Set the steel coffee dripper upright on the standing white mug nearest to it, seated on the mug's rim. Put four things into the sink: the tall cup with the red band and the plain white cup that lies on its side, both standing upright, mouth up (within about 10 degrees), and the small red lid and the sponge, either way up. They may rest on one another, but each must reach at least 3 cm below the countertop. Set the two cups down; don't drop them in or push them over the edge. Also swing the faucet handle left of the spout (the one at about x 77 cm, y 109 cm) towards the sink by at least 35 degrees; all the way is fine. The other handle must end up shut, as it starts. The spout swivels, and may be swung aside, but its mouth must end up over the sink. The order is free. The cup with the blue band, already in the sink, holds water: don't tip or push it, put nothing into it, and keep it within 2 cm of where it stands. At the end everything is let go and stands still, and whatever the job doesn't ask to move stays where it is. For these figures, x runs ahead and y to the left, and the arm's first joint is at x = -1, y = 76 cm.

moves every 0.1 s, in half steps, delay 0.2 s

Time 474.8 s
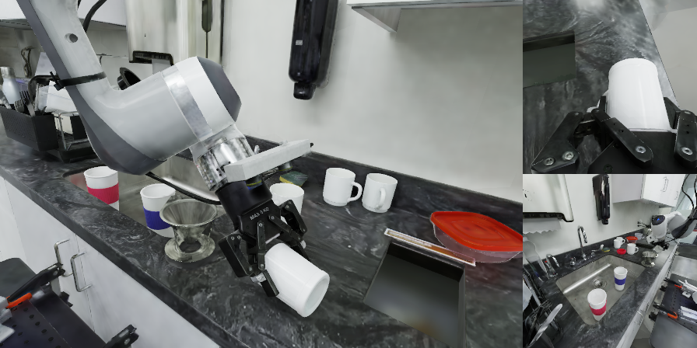C521 R517577331554573458431510429069e418442319

R479454576529532479490
R469438607540542473490
R460430624548550468490
R453432633553554466490
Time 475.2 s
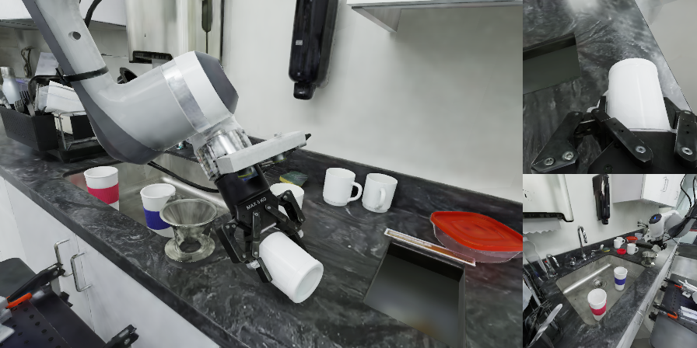C521 R515574340553574458423522440069e416441318

R451438635553556464490
R449450635553558464490
R449462637553560464490
R451474637553560466490
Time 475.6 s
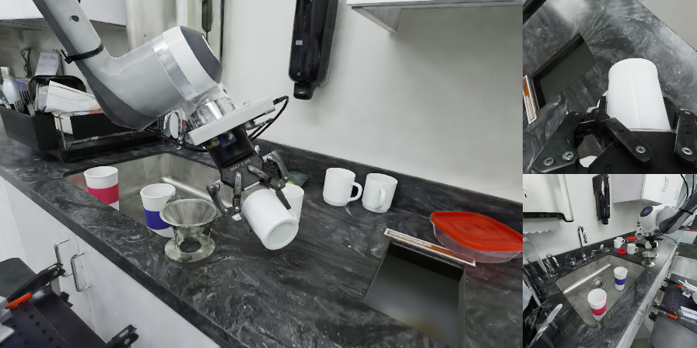C521 R507565361555575463416547472069e413441316

R453486639553562466490
R457500640551562464490
R458510642551562464490
R458522642549562464490
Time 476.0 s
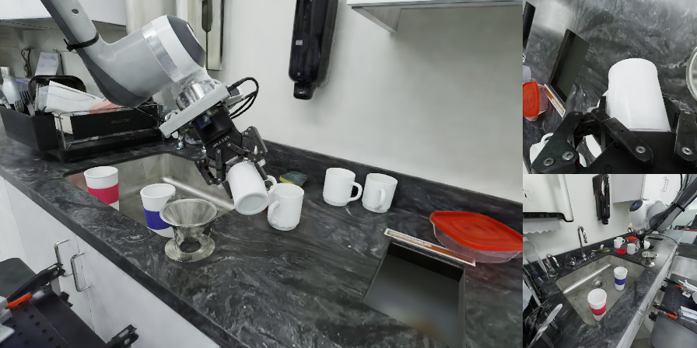C521 R497562382556577468422562513069e411441322

R460530642551562466490
R462538642551562466490
R464544641553562466490
R464554641553560464490
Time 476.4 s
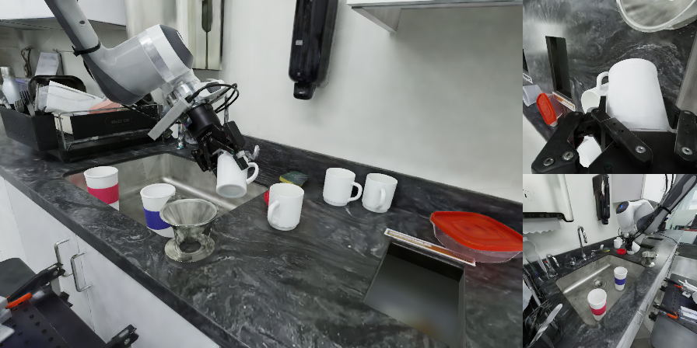C521 R488565403558577472442563551069e409444335

R464562641555560466490
R467574639557558467490
R467582637558558467490
R471594635558556469490
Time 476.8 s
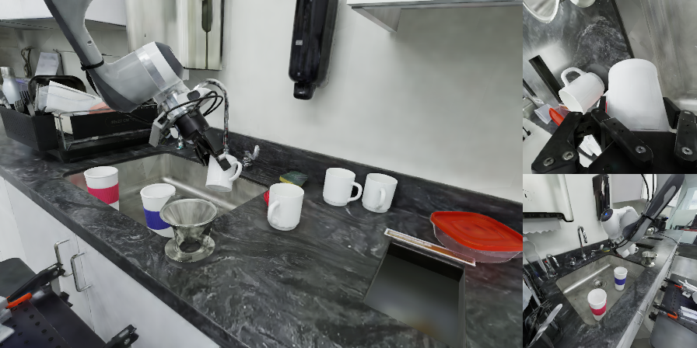C521 R480573423561575475471551581069e406451351

R472604632560554469490
R476620626558550471490
R477632618558548473490
R486644597547540478490
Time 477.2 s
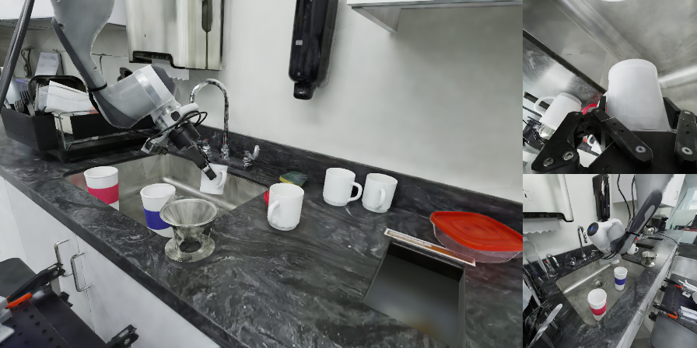C521 R473586440565573479502526596069e401462367

R494650580539532481490
R505636557526520487490
R511618540517510490490
R515586528511506495490
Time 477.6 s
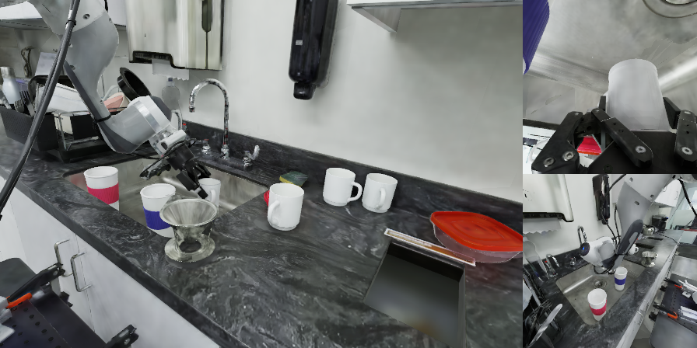C521 R469603450568571481520507598069e397476378

R514562520508502497490
R512536518506502499490
R512520514506502499490
R513510510
